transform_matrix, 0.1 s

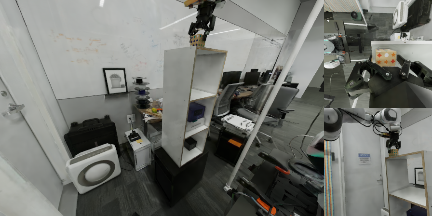R 645 2 326, 0 19 -98, 100 1 0, 88. Camera 170 515 216, 78 -48 -40, -52 -85 3
matrix: -0.009 1.000 0.001 0.645 0.981 0.008 0.195 0.002 0.194 0.003 -0.981 0.326; gripper: 0.088

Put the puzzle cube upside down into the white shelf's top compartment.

matrix: 0.008 1.000 0.001 0.644 0.998 -0.008 -0.058 -0.003 -0.058 0.002 -0.998 0.329
